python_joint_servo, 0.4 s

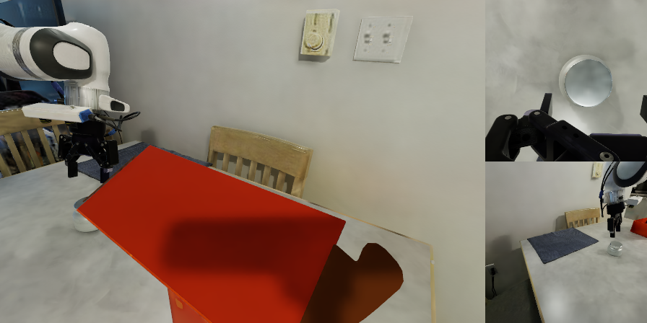R joints 23 29 -7 -105 3 118 -6, 549 166 117, -25 -9 -96, -34 94 0, 88. Camera 321 -436 416, 76 51 -41, 57 -82 3
arm.servo_j([0.405, 0.503, -0.116, -1.827, 0.044, 2.063, -0.108])
arm.gripper.move(0.088)

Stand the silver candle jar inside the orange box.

arm.servo_j([0.395, 0.546, -0.106, -1.902, 0.048, 2.184, -0.114])
